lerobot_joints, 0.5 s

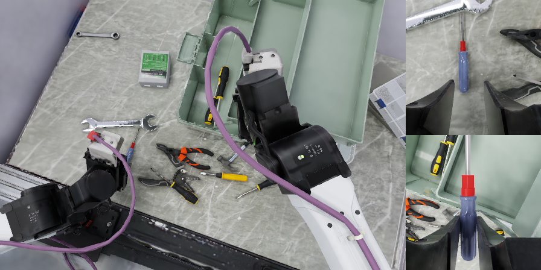R joints 42 104 103 -55 13 11, 342 -37 226, 56 20 -80, 43 -90 8, 20. L joints -45 31 21 -42 -31 -36, 165 234 80, 74 -2 -67, 1 -100 5, 36. Camera 160 16 763, 20 6 -98, 33 -95 1
{"right_j1.pos": 42.4, "right_j2.pos": 103.5, "right_j3.pos": 102.9, "right_j4.pos": -55.5, "right_j5.pos": 13.3, "right_j6.pos": 11.1, "right_grip.pos": 22, "left_j1.pos": -44.7, "left_j2.pos": 30.9, "left_j3.pos": 20.9, "left_j4.pos": -42.1, "left_j5.pos": -30.6, "left_j6.pos": -36.3, "left_grip.pos": 41}

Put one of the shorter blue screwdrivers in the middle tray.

{"right_j1.pos": 38.4, "right_j2.pos": 122.8, "right_j3.pos": 127.8, "right_j4.pos": -60.3, "right_j5.pos": 24.5, "right_j6.pos": 22.5, "right_grip.pos": 0, "left_j1.pos": -44.8, "left_j2.pos": 32.8, "left_j3.pos": 19.0, "left_j4.pos": -42.4, "left_j5.pos": -30.8, "left_j6.pos": -36.6, "left_grip.pos": 42}
